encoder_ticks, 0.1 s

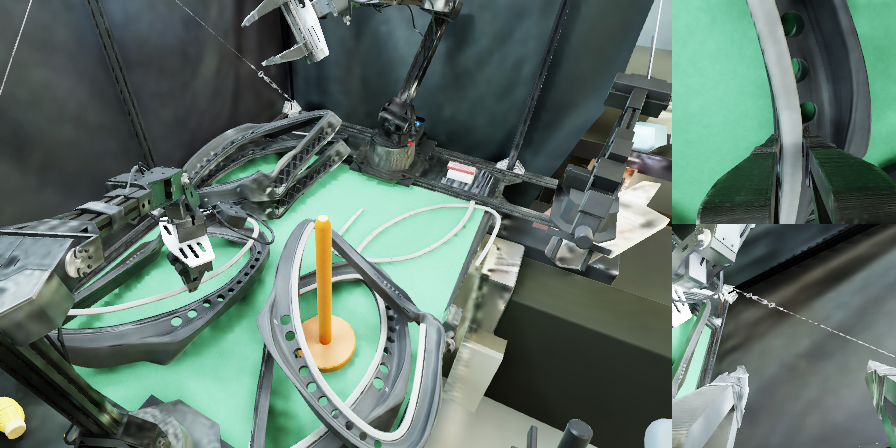R joints -22 -29 16 20 23 -81, 126 -69 461, 22 96 -18, 49 5 87, 60. L joints 25 -3 27 2 72 48, 130 210 111, -2 11 -99, -91 42 6, 11. Camera -335 523 723, 34 -65 -68, -89 -47 1
1803,1719,2226,2272,2314,1129,60,2329,2013,2351,2066,2868,2595,11

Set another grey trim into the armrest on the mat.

1774,1742,2253,2348,2311,1185,60,2333,2023,2376,2072,2851,2596,0
